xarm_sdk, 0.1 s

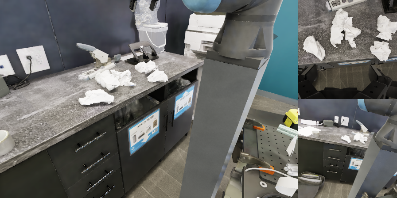R 350 39 398, 45 -5 -89, -11 -99 0, 85. Camera -123 526 422, 57 -63 -52, -74 -67 0
arm.set_servo_cartesian([350.3, 38.6, 398.4, 180.0, -27.2, -6.2])
arm.set_gripper_position(849)

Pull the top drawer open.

arm.set_servo_cartesian([349.5, 40.5, 387.9, 180.0, -28.3, -4.8])
